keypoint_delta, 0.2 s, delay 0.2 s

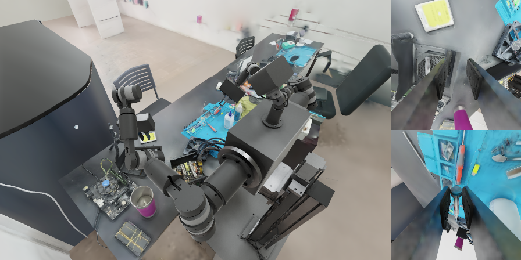R 184 814 999, -52 84 -15, 77 38 -52, 16. L -263 748 637, 16 98 11, 99 -16 0, 27. Camera 905, 0 73 68, 100 0 0

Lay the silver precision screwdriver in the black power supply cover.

R443481446481460437457458464 L566460522562466515559498491
